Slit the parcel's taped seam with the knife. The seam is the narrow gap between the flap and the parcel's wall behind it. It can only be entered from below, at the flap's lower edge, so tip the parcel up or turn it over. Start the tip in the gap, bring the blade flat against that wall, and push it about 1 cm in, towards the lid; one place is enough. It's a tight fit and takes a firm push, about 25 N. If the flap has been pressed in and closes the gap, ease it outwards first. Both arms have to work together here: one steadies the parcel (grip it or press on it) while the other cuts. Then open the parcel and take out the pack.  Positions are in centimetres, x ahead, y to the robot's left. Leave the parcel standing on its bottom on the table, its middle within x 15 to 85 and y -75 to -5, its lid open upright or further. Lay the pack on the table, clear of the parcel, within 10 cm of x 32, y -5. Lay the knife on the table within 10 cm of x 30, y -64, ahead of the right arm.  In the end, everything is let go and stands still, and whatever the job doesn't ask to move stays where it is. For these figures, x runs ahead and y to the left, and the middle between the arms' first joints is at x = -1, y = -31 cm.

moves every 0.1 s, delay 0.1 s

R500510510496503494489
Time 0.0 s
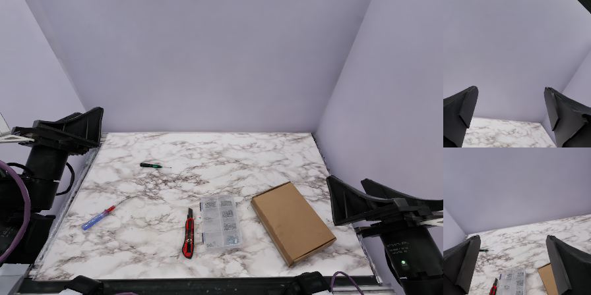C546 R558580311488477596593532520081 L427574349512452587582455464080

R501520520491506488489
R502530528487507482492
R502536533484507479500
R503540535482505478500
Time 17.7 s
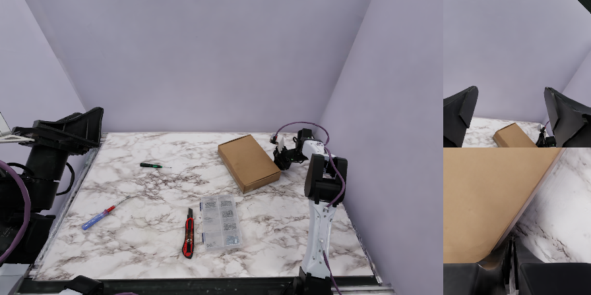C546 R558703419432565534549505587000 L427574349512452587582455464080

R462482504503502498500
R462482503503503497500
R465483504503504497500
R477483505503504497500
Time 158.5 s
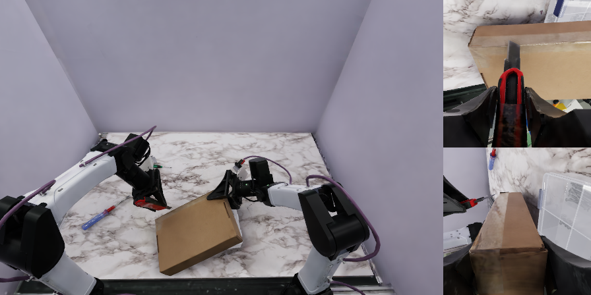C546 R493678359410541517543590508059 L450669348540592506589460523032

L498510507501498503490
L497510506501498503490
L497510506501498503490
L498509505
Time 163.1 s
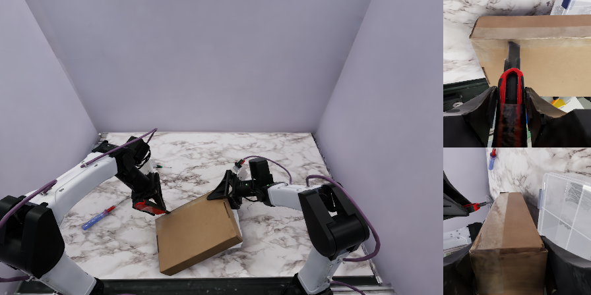C546 R493678359410541517543590508059 L450670344539592501589462526032

L501504503
L501504504
L501504504
L501504504
L501504503
L501504503
L501504503
L500504503
L500503503
L500503503
L500503503
L500503503
L500498501502500500490
L500494499503500499490
L500491499504500498490
L500488499505500498490
L499488500505500498490
L497488501505499498490
L496489501505499498490
L495489502505498498490
L495490502504498498490
L496492502503498498490
L496494502
L497496502501499499490
L497496502
L497496502
L497496502
L497496502
L497496501
L497496501
L498496500
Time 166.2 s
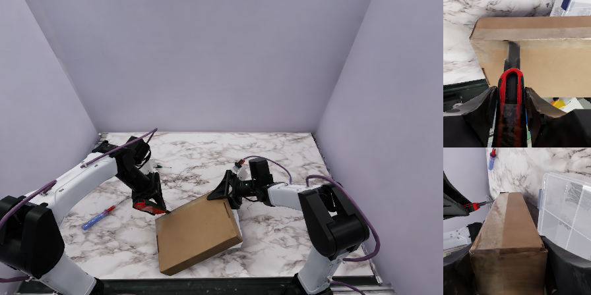C546 R493678359410541517543590508059 L450670345539592502589462526032

L499496498
L500496497
L500496497
L500496497
L500496497
L499497498
L499497498
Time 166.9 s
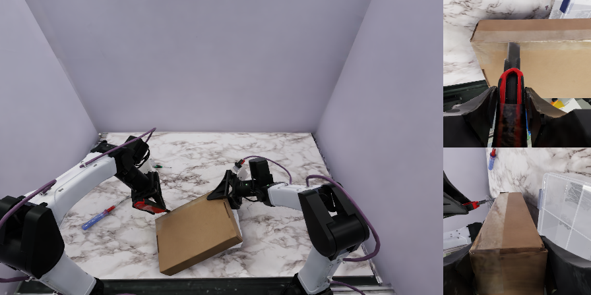C546 R493678359410541517543590508059 L449670345539592502588461527032

L500497499
L500497499
L500498500
hold
hold
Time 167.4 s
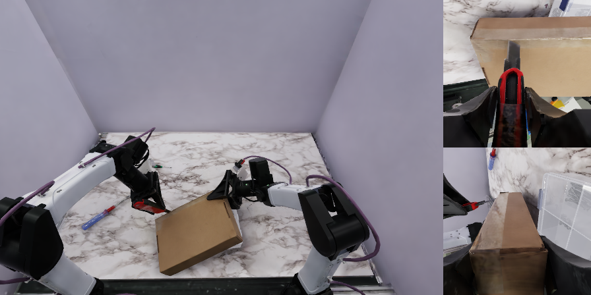C546 R493678359410541517543590508059 L449670345540592503588461526032

hold
L499500502
L498500502501499500490
L498500502
L499500502
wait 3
L499502500
L499504500498499500490
L500505500
L500506500497499501490
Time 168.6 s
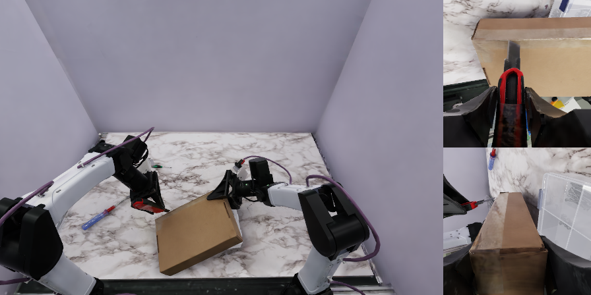C546 R493678359410541517543590508059 L449669345540592503588461527032

L501507500497500501490
L501508500496500501490
L501508500496500501490
L501508500496500501490
L501508500497500501490
L501508500497500501490
L501508500497500501490
L501506500
L500504500
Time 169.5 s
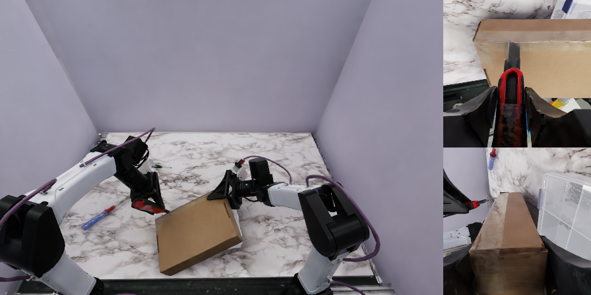C546 R493678359410541517543590508059 L449671345539592501588462528032

L500502500
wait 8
L500502502502501501490
L500504504504502501490
L500504507505501501490
L499504511506501501490
L498503511507501501490
L498503514508501502490
L498504517509500502490
L498504517509500502490
L498504517509500502490
L498503517509501502490
L498503516509501502490
L498503516509501502490
L499503516509501502490
L498503516509501502490
L498503516509500502490
L498503516509500502490
L498503516509501502490
L498503516509501502490
L498503516509500502490
L498503516509501502490
L498503516509501502490
L499498511507500500490
L500493507506499498490
L500489505507499498490
L500485503508499497490
L501486502508500498490
L501486502508500498490
L500486502507500498490
L500487502507499498490
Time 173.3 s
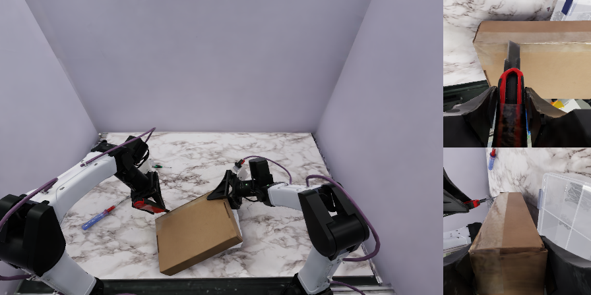C546 R493678359410541517543590508059 L449671346539592502588462527032

L500487502507499498490
L500488501506500498490
L500493500504500499490
hold
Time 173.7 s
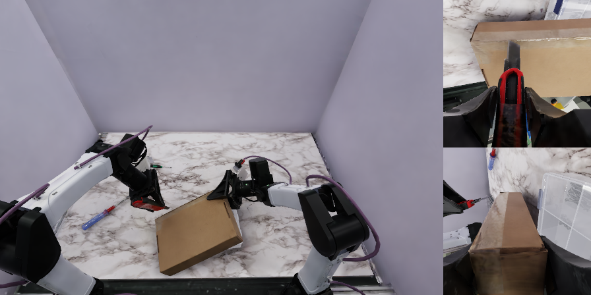C546 R493678359410541517543590508059 L449667346541591508588459525032

L500502500
L500503500
L500503500
L500503500
L500503499
L500503499
L499503499
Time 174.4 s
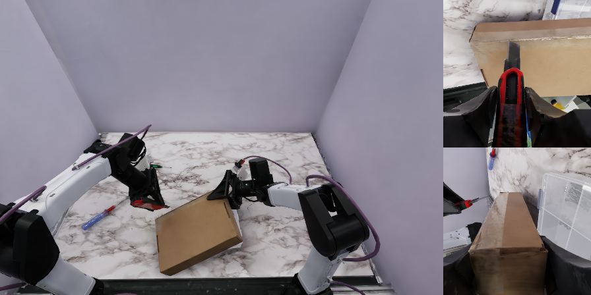C546 R493678359410541517543590508059 L449667346541591508588458525032

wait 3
L501504499498500500490
L502506497497501501490
L502506497
L502508497497501501490
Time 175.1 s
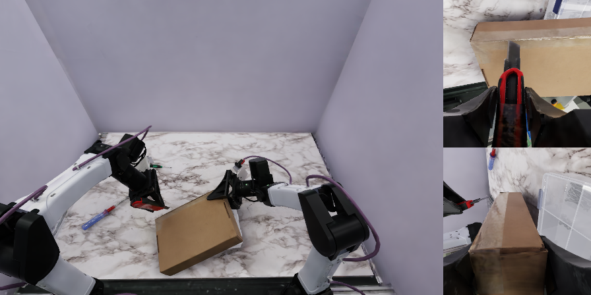C546 R493678359410541517543590508059 L449668346541591507588459525032

L501508496496501501490
L501507497497501501490
L502505498
L502503498
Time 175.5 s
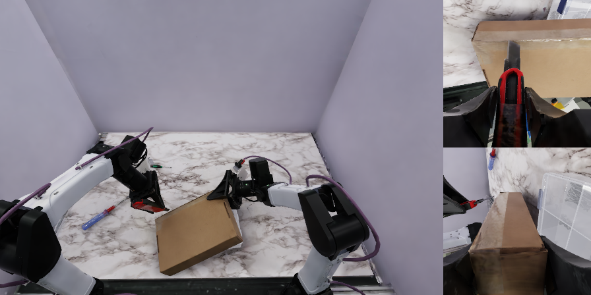C546 R493678359410541517543590508059 L449669346540591505588460526032

L502502498
L502502499
L501502499
L501502499
hold
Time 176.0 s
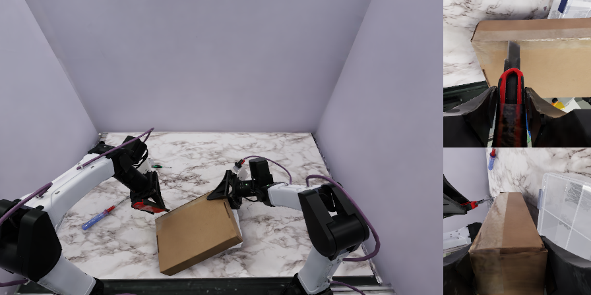C546 R493678359410541517543590508059 L449670345540592505588460526032

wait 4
L501500499
L503500498500501500490
L503500498
L502500499
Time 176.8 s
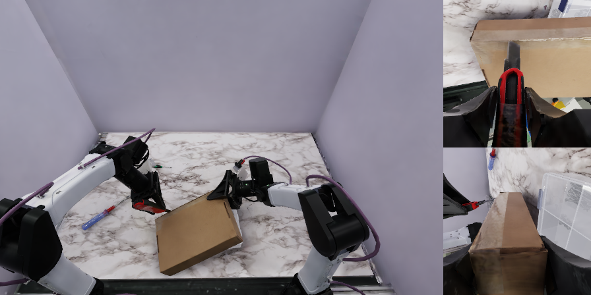C546 R493678359410541517543590508059 L450670345540592504588461525032

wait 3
L499500500
L498501501
L498502501499499500490
L498503501
L499504501498500500490
L500504501
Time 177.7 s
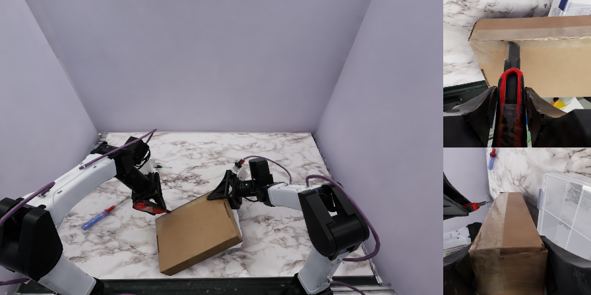C546 R493678359410541517543590508059 L450670345540592503589461525032

L500504501
L500505501498500500490
L500505501
L499505501
L500505501
L499505501
L500504500
L500504500
L500504500
L500505500
L500504500
L500504500
L499504501
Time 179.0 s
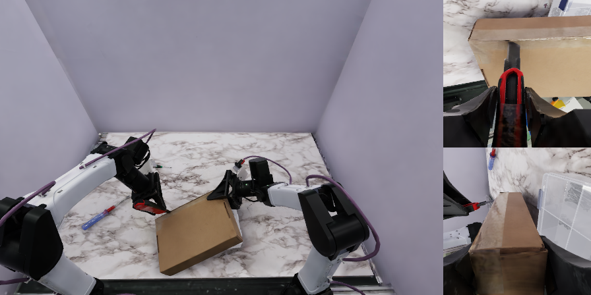C546 R493678359410541517543590508059 L450670345540592503588460525032

L499504501
L499504501
L499502500
L499500500501500501490
L499498500
L498496501502499500490
L498496501
L498496501
L499496500
L499496500
L499496500
L499496500
L499496500
L499496500
L498496500
L498497500
L499497500
L499497500
L499497500
L499497501
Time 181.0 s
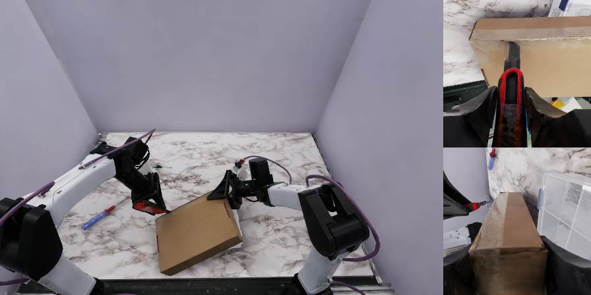C546 R493678359410541517543590508059 L450670345540592503588460526032

L500497500
L501498500
hold
hold
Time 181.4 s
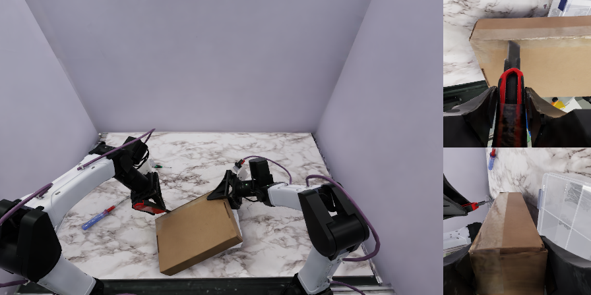C546 R493678359410541517543590508059 L450670345540592504588460526032

hold
hold
L501501501
L501502501499501500490
L500502501
L500502501
L500502501
L501502500
L501502500
L501502500
L500502501
L500502501
L501502501
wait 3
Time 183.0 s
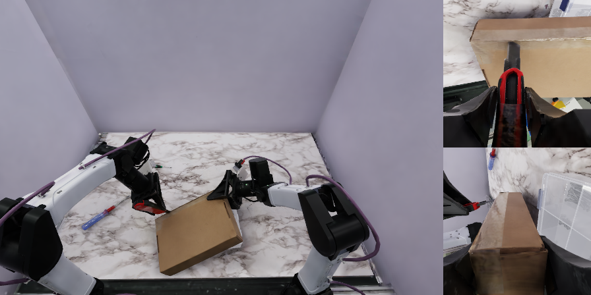C546 R493678359410541517543590508059 L450671345540592503588461526032

hold
L500500501
L501501500499500500490
L501502501
L501503502
L500503502
L501504503
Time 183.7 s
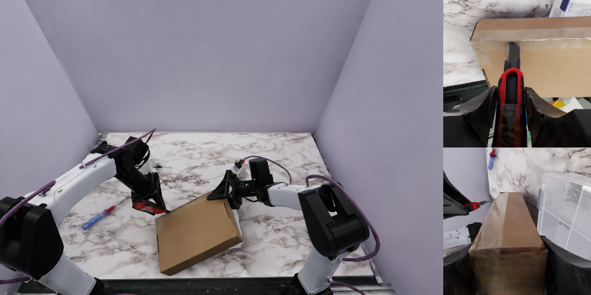C546 R493678359410541517543590508059 L450671345540592502588461525032

L501504502
L501504502
L501504502
L501504502
L501504502
L501504502
L501503502
L501503502
L501503502
L501503502
L501503502
L501503502
L501503502
L500501502
L500499501502499500490
L500497501
L499496500
L499496500
L499496500
L499496500
L499496500
L499496500
L500496500
L500496500
L499496500
L499496500
L499497500
L499497499
L498498498
